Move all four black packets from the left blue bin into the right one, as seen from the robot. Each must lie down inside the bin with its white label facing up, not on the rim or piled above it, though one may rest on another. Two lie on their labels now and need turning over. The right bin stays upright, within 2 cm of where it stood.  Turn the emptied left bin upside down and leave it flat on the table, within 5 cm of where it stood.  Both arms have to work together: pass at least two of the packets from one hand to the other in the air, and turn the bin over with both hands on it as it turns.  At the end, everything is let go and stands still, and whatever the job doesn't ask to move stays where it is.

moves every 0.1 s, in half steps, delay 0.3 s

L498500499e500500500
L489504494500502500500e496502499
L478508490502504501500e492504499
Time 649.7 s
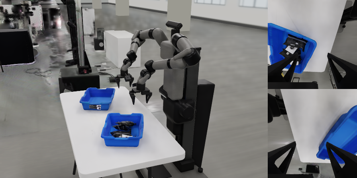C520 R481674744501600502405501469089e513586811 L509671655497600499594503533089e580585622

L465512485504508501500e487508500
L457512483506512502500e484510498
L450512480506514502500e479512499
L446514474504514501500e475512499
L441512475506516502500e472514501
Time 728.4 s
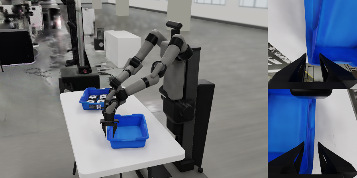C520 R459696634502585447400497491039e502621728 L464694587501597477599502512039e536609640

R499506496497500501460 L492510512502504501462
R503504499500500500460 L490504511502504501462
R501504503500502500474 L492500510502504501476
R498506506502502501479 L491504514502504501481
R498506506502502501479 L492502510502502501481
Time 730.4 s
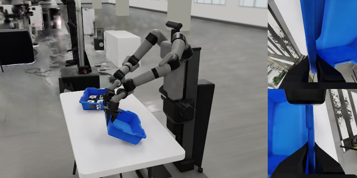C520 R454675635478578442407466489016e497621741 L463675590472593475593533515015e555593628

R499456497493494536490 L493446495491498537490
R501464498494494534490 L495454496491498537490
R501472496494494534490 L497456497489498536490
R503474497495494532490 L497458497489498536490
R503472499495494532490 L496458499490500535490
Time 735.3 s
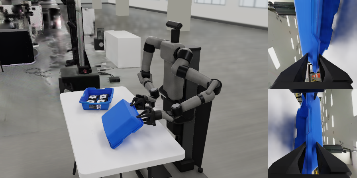C520 R494671640435509424486401500028e521653756 L503672600403511477511599504029e622638642

R516530508503502492500 L520528503500504489500e512534538
R524544511506502489500e535524510 L528538504502504488500
R525552513508502488500e541526510 L532544501501504485500
R527558514509502486500 L531548503500504483500e511520529
R524560515509502486509 L533552503500506481509e507526534
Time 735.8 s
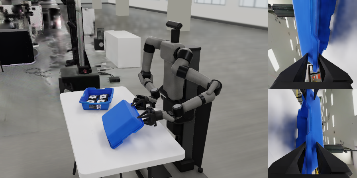C520 R496673641435511425484401500029e522654756 L504674600403514480514599503030e623640645

R524564515509504486500 L533554503504506484500
R527568514507502486500 L532558499504506484500
R527566514507502486500 L532558501503508486500e495518515
R519556511504502489500e542520509 L525548502502510488500e491524520
R514544507501502490500e542520509 L518536496503504492495
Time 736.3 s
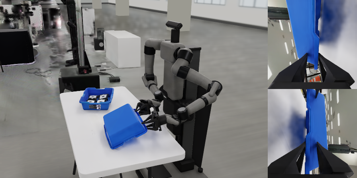C520 R504687643436522426474404495031e531659758 L512687602405527486526596506032e625644650

R514534507503502491500 L510524491498502493495
R511526504503500492500 L507520492498502493495e488520515
R505520504502500494500 L505518493498502493495e488524521
R505520504503500492500e521508506 L504514489498498495495
R504516501502500488500e521508507 L504508489498498489495
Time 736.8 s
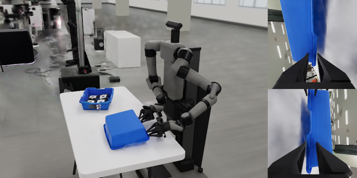C520 R508698645438530428465407492030e538663759 L518700605407537494537593507024e624647653

R505510504504502484500 L503502492502498484495
R501504503504502482514 L500494494502500484519e500508513
R499504502505502481507 L501488490500500483522e496512516
R500502506504502482500 L503482492501498485513
R502494507504502482500 L502474494501500485500
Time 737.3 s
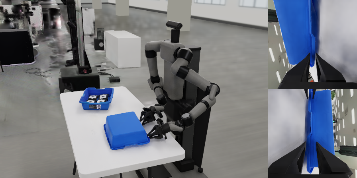C520 R510701645442538428455411489035e541664760 L520704605413548495548587510024e624649656

R508474507506500483500 L511460493499500485500
R514456507505500485500 L522454497500500483500e509508529
R507430505505500481500 L516430497502500477500e501512528
R498418506508502473500 L506412496505498474500
R477396498507502469500 L484392490504500470500
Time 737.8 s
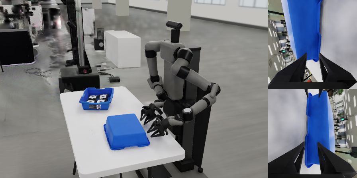C520 R513699646449550430442420486037e539663761 L522699605420559496559580512036e625649658

R467390492508500467500 L473392486504500465500e462498457
R464402489504500476540 L466406488501502473540e452506457
R470424489502500484540 L465416485499500485540
R482464496503500492539 L486456486499498491540
R489486500501502498519 L493478489497500497521
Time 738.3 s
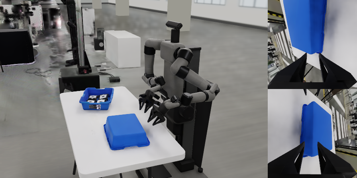C520 R511675645466567434422441481051e528658758 L520676605440580502579559516050e623649657

R497496501500502500508 L498488493496500499509
L499490491
R495498502 L499490491
R495496502 L499490491
L498492493
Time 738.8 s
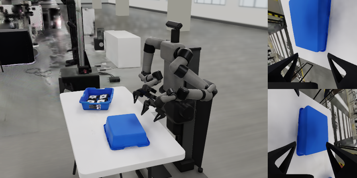C520 R509671645468569435419444480089e523654755 L518672605444583503582555517089e619649653

L499494496
hold
hold
hold
hold
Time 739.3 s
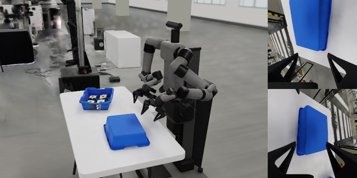C520 R508671645468569435419444481089e522654755 L518671604444583501582555517089e619649652

hold
hold
hold
hold
hold
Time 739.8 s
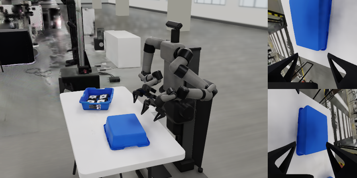C520 R508671645468569435419444481089e522654755 L518671604444583501582555517089e619649652

hold
hold
hold
hold
hold
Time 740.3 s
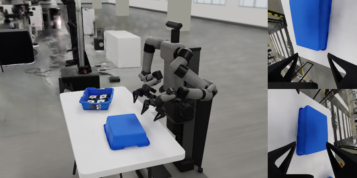C520 R508671645468569435419444481089e522654755 L518671604444583501582555517089e619649652

done
